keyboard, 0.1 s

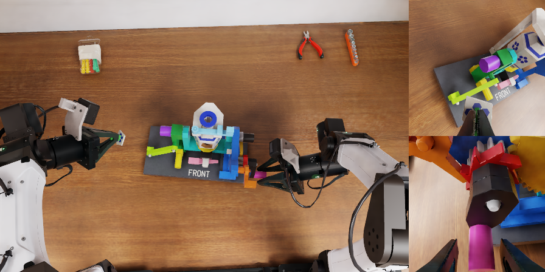R 149 811 213, -87 48 -5, 9 27 96, 35. L -196 702 270, 66 59 46, 74 -44 -50, 3. Camera 906, 1 93 36, 100 -1 0

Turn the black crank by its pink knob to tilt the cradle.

R> x26 L> x3
